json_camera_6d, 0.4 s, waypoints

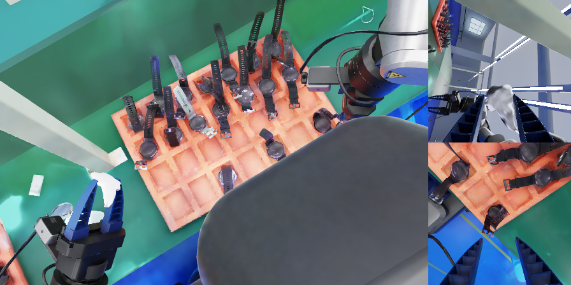R 280 -84 779, 0 21 98, 13 -97 21, 52. L -172 73 574, 29 -95 -10, -48 -6 -88, 44. Camera 897, 0 -22 -97
{"right": {"position": [0.280, -0.084, 0.779], "rotation": [-0.992, -0.125, 0.024, 0.127, -0.970, 0.208], "gripper": 0.052}, "left": {"position": [-0.172, 0.073, 0.574], "rotation": [-0.828, -0.303, 0.472, -0.479, -0.057, -0.876], "gripper": 0.044}}

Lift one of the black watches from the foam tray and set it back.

{"right": {"position": [0.279, -0.057, 0.875], "rotation": [-0.988, -0.153, 0.033, 0.157, -0.962, 0.222], "gripper": 0.051}, "left": {"position": [-0.172, 0.073, 0.574], "rotation": [-0.828, -0.304, 0.471, -0.478, -0.056, -0.877], "gripper": 0.000}}
